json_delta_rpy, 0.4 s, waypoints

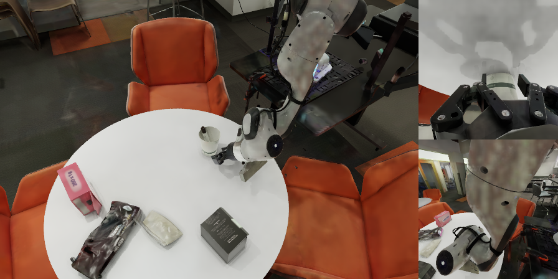R 541 93 28, 12 -66 -74, 99 17 0, 57. Camera 1001 671 972, -38 -53 -76, -82 57 1

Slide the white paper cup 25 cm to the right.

{"arm": {"position": {"x": 2.1, "y": -0.3, "z": -4.1}, "rotation": {"roll": 0.1, "pitch": 0.3, "yaw": -0.1}}}
